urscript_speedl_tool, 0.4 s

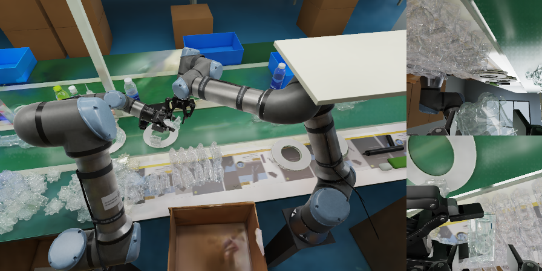R -123 757 715, -23 87 -44, 96 14 -23, 57. L -135 793 715, 91 34 -22, 23 3 97, 66. Camera 960, 0 77 63, 100 0 0

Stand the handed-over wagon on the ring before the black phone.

speedl(in_tool([0.000, -0.001, 0.011, 0.00, 0.00, 0.00]), a=5) # right
rq_move(90) # right
speedl(in_tool([0.000, 0.000, 0.000, 0.00, 0.00, 0.00]), a=5) # left
rq_move(179) # left
